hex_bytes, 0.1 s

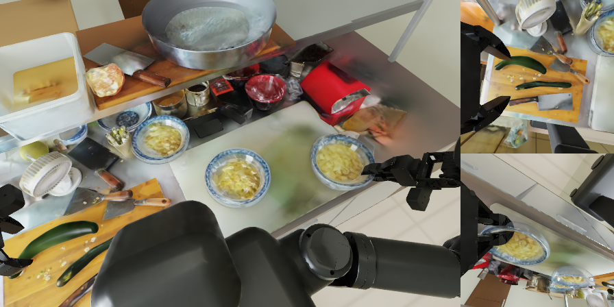R 455 741 412, -52 77 38, -66 -64 40, 8. L -493 629 146, 10 99 9, 58 1 -81, 89. Camera 819, 0 83 55, 100 0 0

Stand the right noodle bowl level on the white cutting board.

80580180580C8097FEFFF800800800800800800108
